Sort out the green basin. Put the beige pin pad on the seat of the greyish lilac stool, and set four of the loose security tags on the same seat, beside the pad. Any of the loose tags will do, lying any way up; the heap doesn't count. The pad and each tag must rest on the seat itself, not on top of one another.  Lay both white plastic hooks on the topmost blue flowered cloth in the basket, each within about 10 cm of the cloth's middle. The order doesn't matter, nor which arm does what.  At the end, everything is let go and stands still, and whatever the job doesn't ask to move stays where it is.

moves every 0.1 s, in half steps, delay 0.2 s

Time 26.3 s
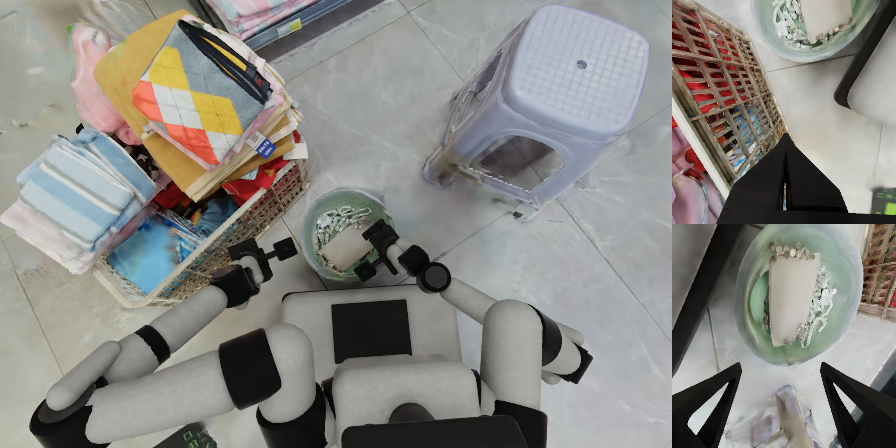C577 R528763295480595523437470571089e611700231 L453738283502597526538523411000e420633218

R496498502e498500502
R500498504
R500498504
R500498504
hold
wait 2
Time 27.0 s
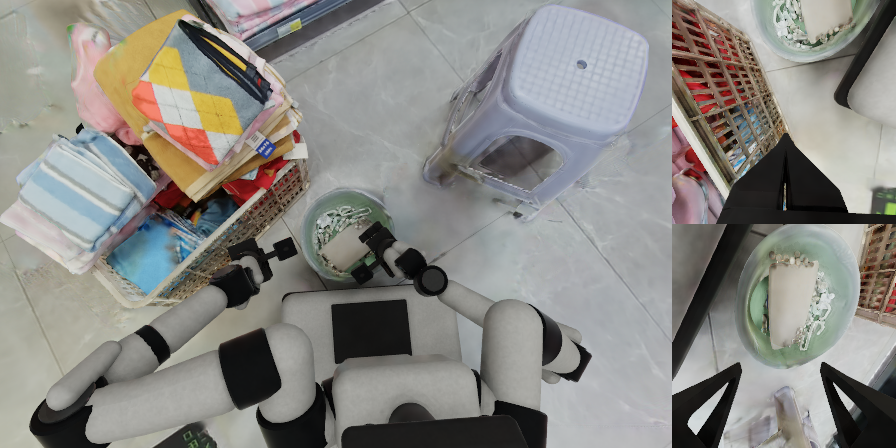C577 R527762294480595523436470571089e610701231 L453738283502597526538523411000e420633218

hold
R484520501498500500493
R470540500498498500493
R456552497498498500482
R452552498498498500486
R452548496496498500494
R460552497498498500495
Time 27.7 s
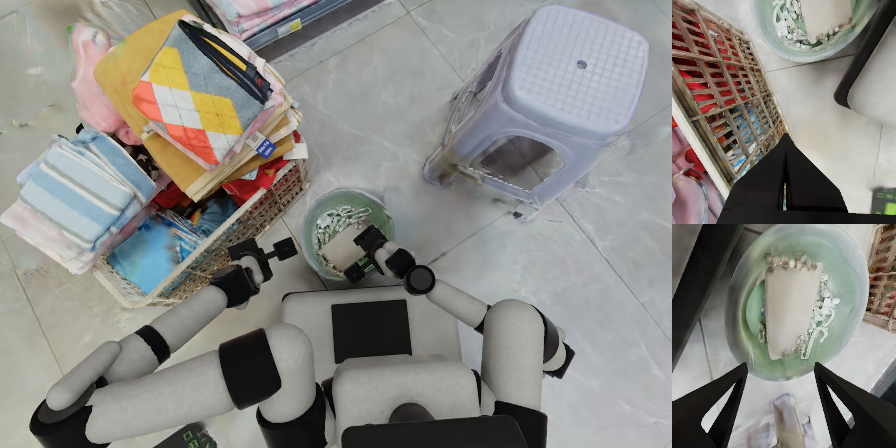C577 R521772295482596522436471571067e604706232 L453738283502597526538523411000e420633218

R466558497498498500495
R480562496
R488562495
R494550498
R498540502
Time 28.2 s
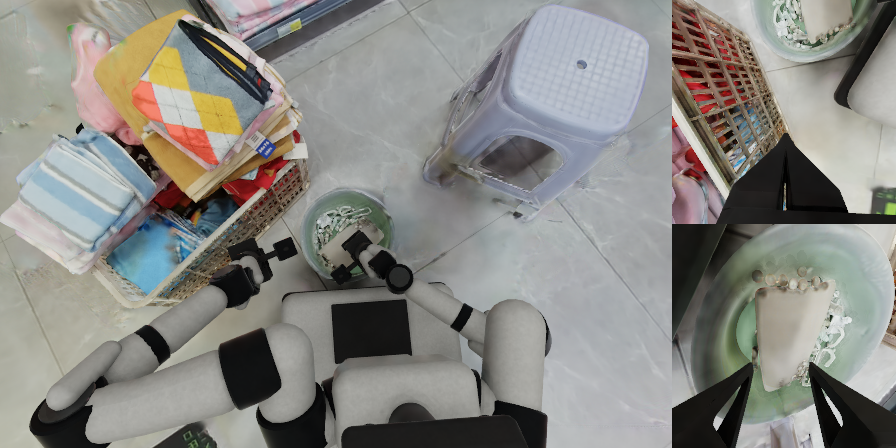C577 R514787295482596521435473570063e594711233 L453738283502597526538523411000e420633218

R494530504
R492530505
R496520502
R496510500
R498504500500500502491
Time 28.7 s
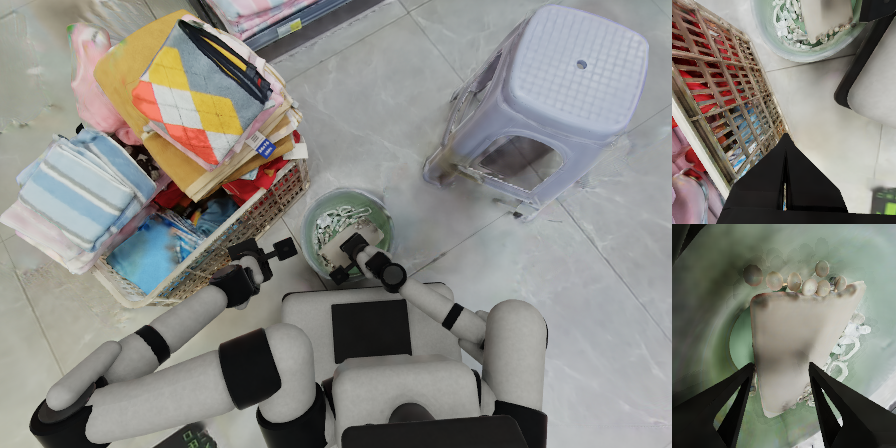C577 R514795295483596521435473571063e590713233 L453738283502597526538523411000e420633218

R500502500500500502491
R502504498498502500495
R502504496
R502504496
hold
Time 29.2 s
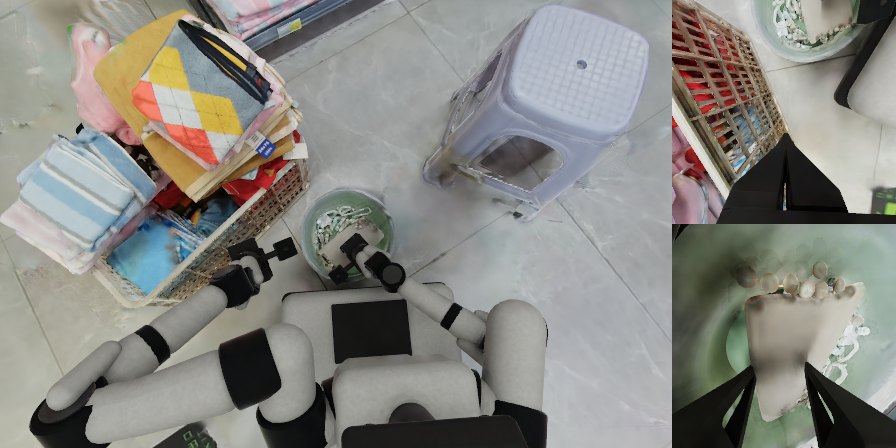C577 R513795296482596521435472571053e589714233 L453738283502597526538523411000e420633218

R502500500500500500492
R500500500500500500492
R502498498502500502486
R502494498504500504489
R504490496506500506484
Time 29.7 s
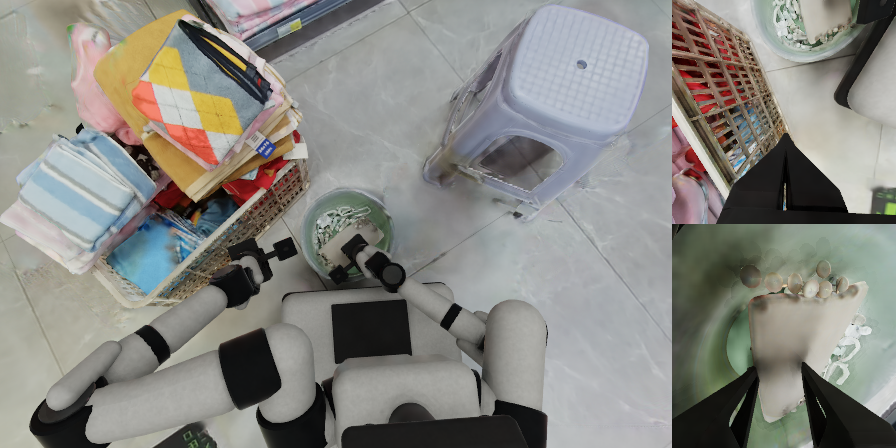C577 R513795296482596521435472571042e589714233 L453738283502597526538523411000e420633218

R509488493508498507489
R508488495506500504488
R506488496502500502493
R502486500504500504492
R502484502504500504494
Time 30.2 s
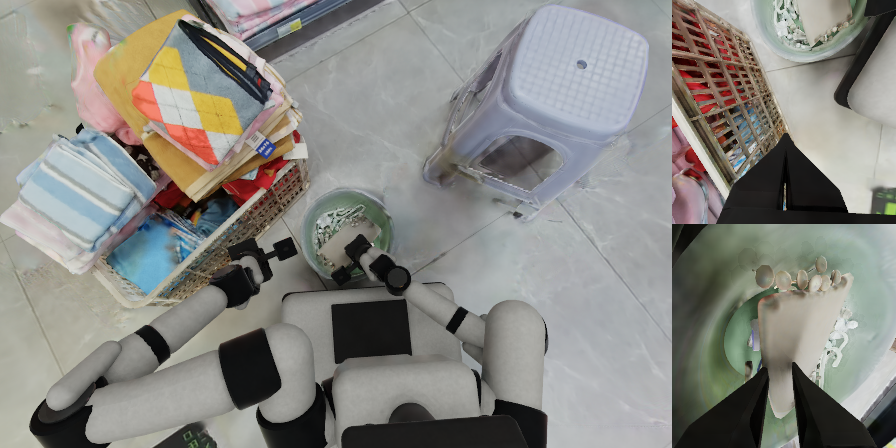C577 R514791296477594526436465569022e592713231 L453738283502597526538523411000e420633218

R502486502504500504492
R502484504506500504494
R499484508506500506492
R499484510506500506493
R497482512509502509491
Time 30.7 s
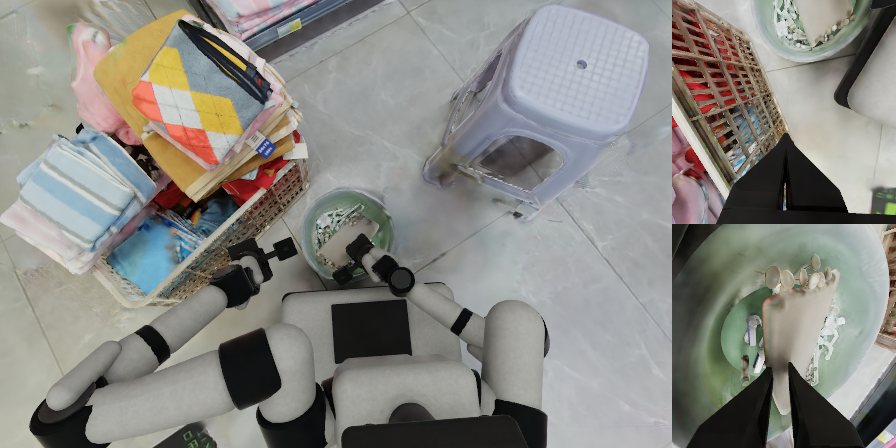C577 R514788297473592530437460567016e594712230 L453738283502597526538523411000e420633218

R493478514511500511490
R489480511509500509490
R491480517508500507490
R487466515506500504490
R489452513
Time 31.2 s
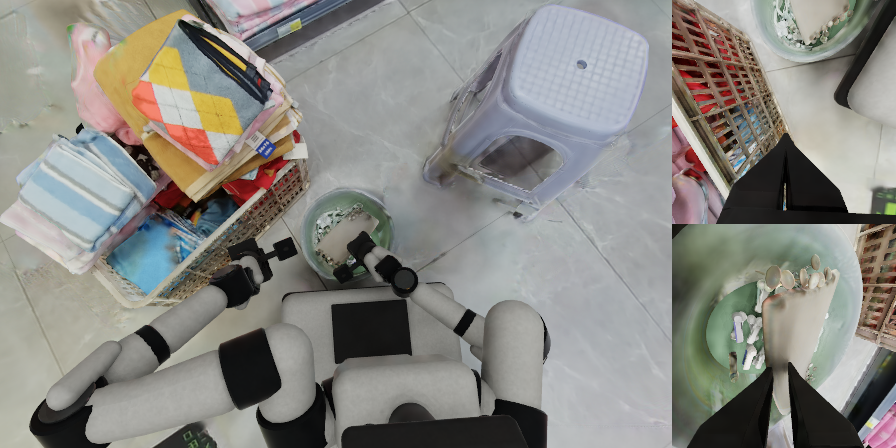C577 R513784300468588536441452564016e596711230 L453738283502597526538523411000e420633218

R489446511
R495450512
R493444512
R489434511
R489416513
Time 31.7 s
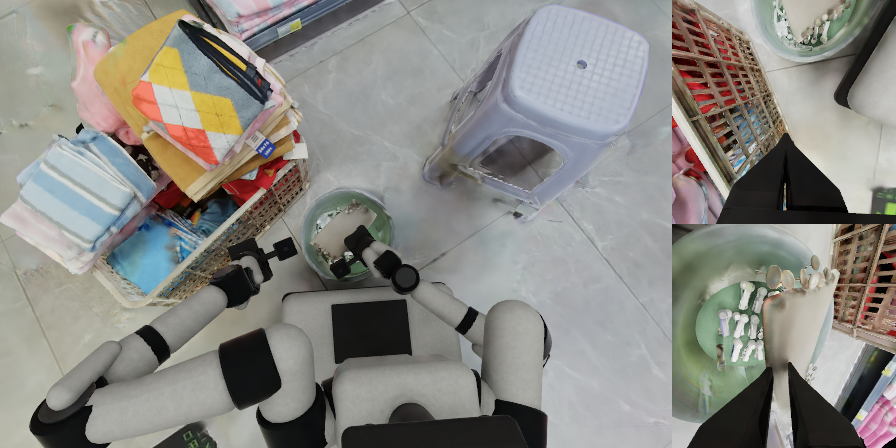C577 R510773302467587537442450564016e597710231 L453738283502597526538523411000e420633218

R491404515
R491414513
R493434510
R498470502e510486521
R500488502e509488517
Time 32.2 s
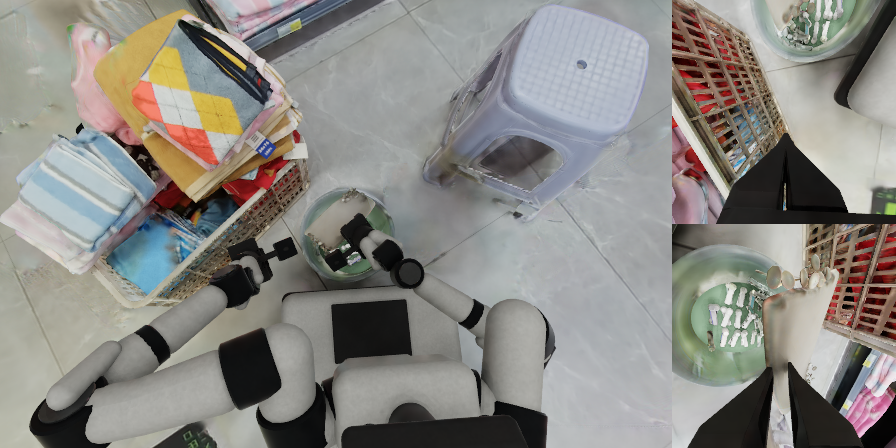C577 R507753305466586537442450564016e599708235 L453738283502597526538523411000e420633218

R502496502
hold
hold
hold
hold
hold
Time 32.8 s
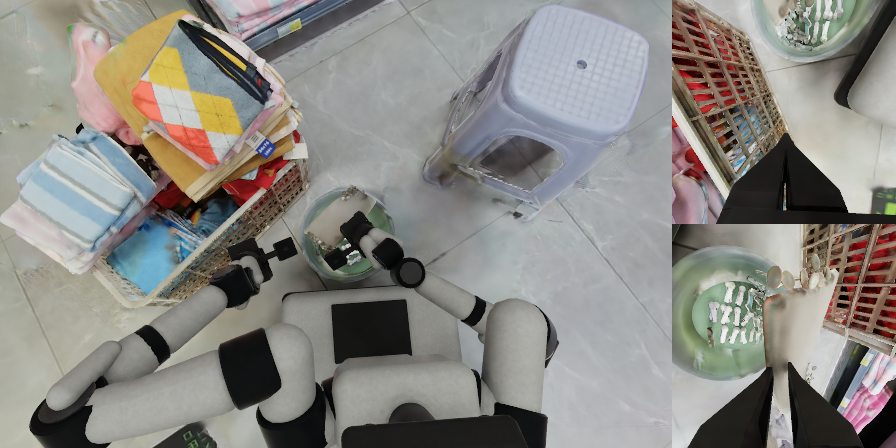C577 R508752305467587538441450564016e600707236 L453738283502597526538523411000e420633218

hold
R506490504500502500490 L504504502502500500506
R513482509502504500490 L510506505502500500506
R515474515502506500490 L515510507502502498506
R517474515502508500490 L514510507502502498505
R517476517502506500490 L510510505502500500505
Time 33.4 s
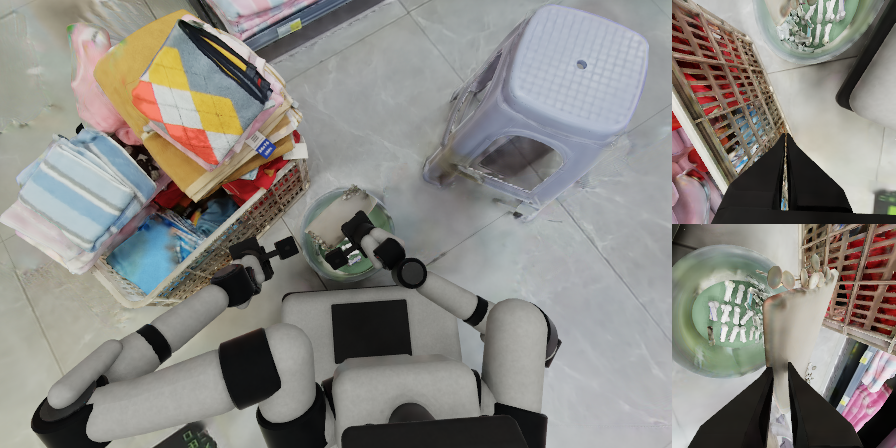C577 R509749306467586538443450565016e601706237 L455739285503596527538524411002e420634219

R517478515502506498490e515482517 L506510506502500502506
R519478515502506498490e516478521 L508510507500500500506
R517474515502504498490 L508510505500500500505e507502513
R515474513502506500490 L506510504e509498513
R517476513502506500490 L506496523506504500500
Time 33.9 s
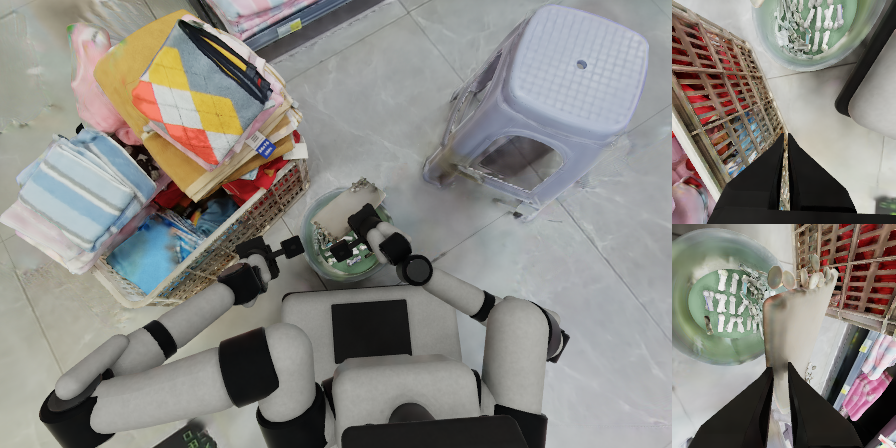C577 R513743310470586541446449567015e604702240 L456743283502597525539522411004e420637221

R519474515502506498490 L514490531510504499500
R521474516502508498490e515478519 L511504511
R517474515504506500490e514476521 L512508505
R513476513504504500490 L512510505502500498505
R513474513502504500490 L508510507502500500505
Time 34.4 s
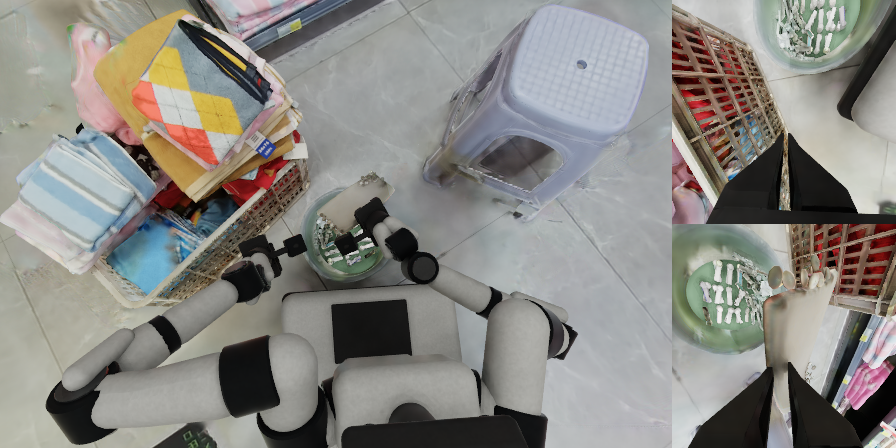C577 R518738313473586544450449569015e606699242 L459742287504595530537526411005e421639223

R515474515502506500490 L510512507e505504516
R519472517502508498490 L511510509502502500500e507504519
R519474515502506498490e514472521 L511504515
R519472517504506498490e516466523 L515504519506502498500
R517472515504506498490 L511508513
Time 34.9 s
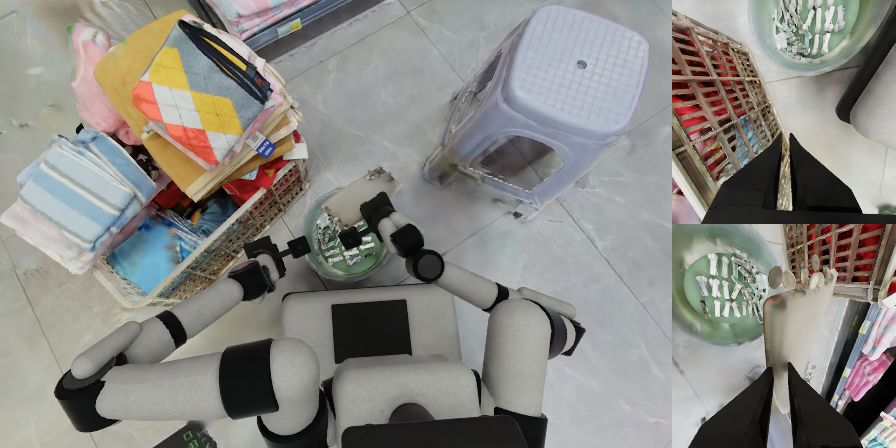C577 R521733315475586545453449572015e609696244 L461745288504595530537526411008e421641226

R513472513 L509508511
R513474513502504500490 L513510509502500498500
R519476515502506500490 L512512507
R519474515504508500490e513468519 L510512507502500498500
R519474513502508498490e514462523 L511512509e507506517
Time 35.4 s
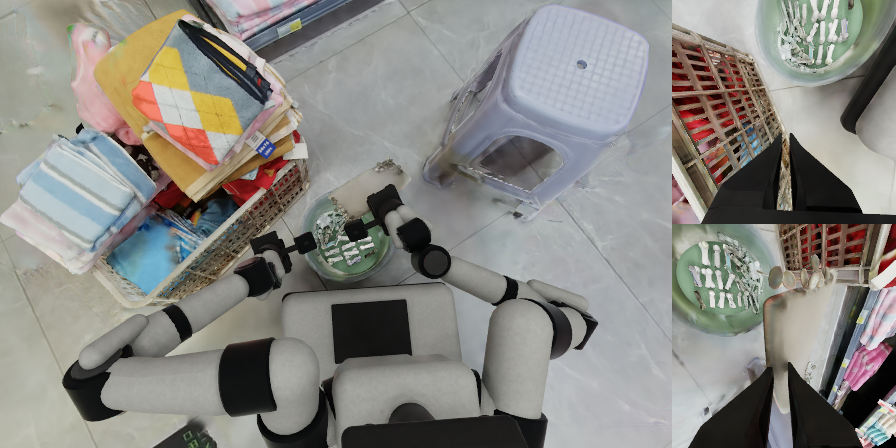C577 R524728318477585548456447572015e611691247 L464746291505594533537529412008e421643228

R517472517504504498490 L509512509e507506519
R517474517504506500490 L515508511504502500500
R517474515504506500490 L517506511
R517474515502506498490e511468517 L511508509
R519474513502506498490e511462519 L510510507502500498507
